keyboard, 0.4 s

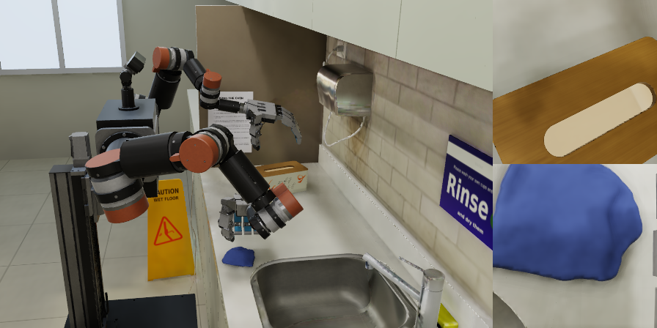R -36 757 1417, -11 99 -6, -47 -11 -88, 39, tips -99 -63 138, -102 -116 137, -74 -129 133, -50 -148 131. L 85 613 1934, -9 97 22, 84 -5 54, 144, tips -106 36 147, -157 205 126, -126 221 127, -95 235 126. Camera 840, 0 34 94, 100 0 0

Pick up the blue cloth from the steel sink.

R> d1 f5 w4 j1 ring 1 1 0 L> d5 f6 s3 i3 e1
